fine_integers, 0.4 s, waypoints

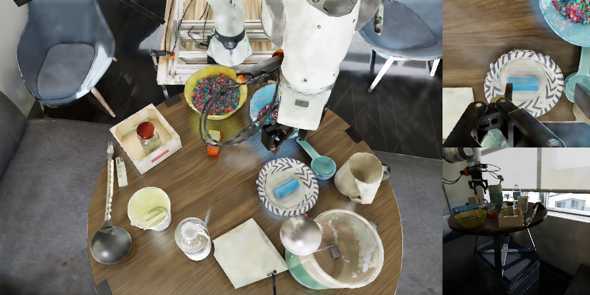R 604 116 146, 9 3 -100, -49 87 -2, 72. Camera 900 -31 719, -45 0 -89, 1 100 0
60355,11561,14625,-7672,29524,123,7219

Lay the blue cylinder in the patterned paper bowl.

59789,11819,14705,-7718,29408,464,7186
